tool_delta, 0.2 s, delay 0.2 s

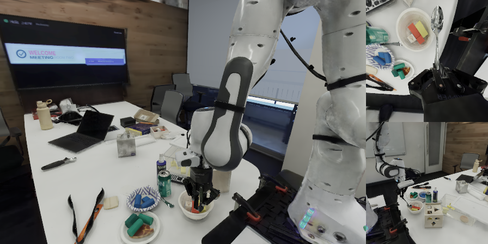R 67 481 486, -2 100 -6, 80 -2 -61, 18. Camera 640, 1 33 94, 100 -2 0

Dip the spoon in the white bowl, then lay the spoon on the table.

R506503556502522522482
